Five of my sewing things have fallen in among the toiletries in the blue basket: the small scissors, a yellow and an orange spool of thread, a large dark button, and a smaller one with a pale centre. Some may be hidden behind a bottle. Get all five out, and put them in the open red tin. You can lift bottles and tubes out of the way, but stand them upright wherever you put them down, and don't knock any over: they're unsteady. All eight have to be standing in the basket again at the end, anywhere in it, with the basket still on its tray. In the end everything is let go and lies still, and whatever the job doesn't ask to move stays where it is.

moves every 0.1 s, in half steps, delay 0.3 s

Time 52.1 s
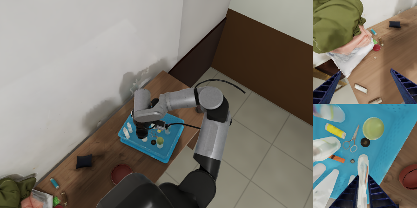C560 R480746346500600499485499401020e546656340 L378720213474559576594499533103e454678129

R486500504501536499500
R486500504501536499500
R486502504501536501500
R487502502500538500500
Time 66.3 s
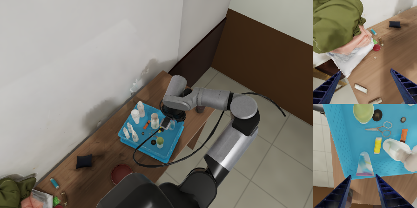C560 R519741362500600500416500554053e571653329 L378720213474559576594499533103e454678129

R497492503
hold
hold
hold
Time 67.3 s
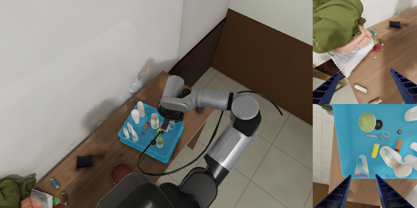C560 R513738357500600501406499534053e570652329 L378720213474559576594499533103e454678129

R485508460499474501500e493502505
R497502492
hold
hold
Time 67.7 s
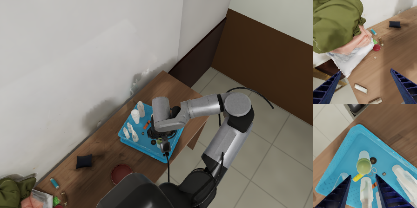C560 R503743339500600500402500482053e565652332 L378720213474559576594499533103e454678129

hold
R500512500
R500522500
R503518497
R503518497
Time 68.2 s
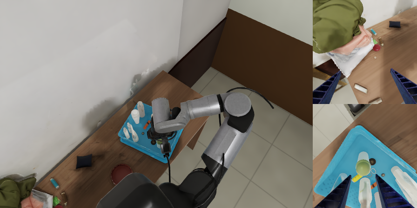C560 R502743338499600500402499480053e565652332 L378720213474559576594499533103e454678129

R501522499
R501520496
R500516497
R501518499
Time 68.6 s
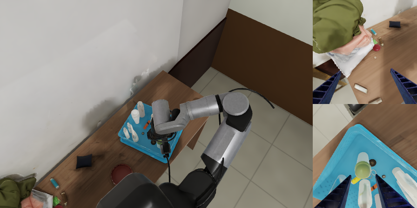C560 R502747338499600500402499480053e565653333 L378720213474559576594499533103e454678129

R501520499
R501514499
R501512499
R503512500
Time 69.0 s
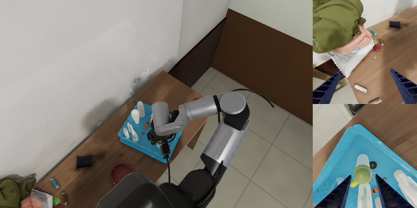C560 R502750338499600500402499480053e564654334 L378720213474559576594499533103e454678129

R503512500
R501512499
R500512500
R500508500
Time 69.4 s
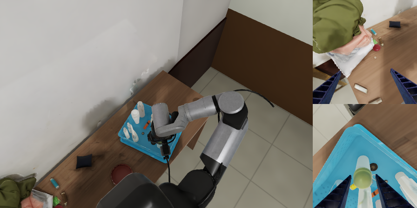C560 R502753338499600500402499480053e563654334 L378720213474559576594499533103e454678129

R500506500
R500506500
R503506500
R501506501
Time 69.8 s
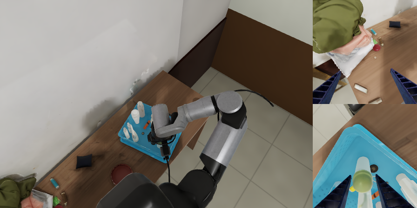C560 R502754338499600500402499480053e562655334 L378720213474559576594499533103e454678129

R501504501500500500494
R500504500500500500494
R500502500500500500488
R501502499499500499488
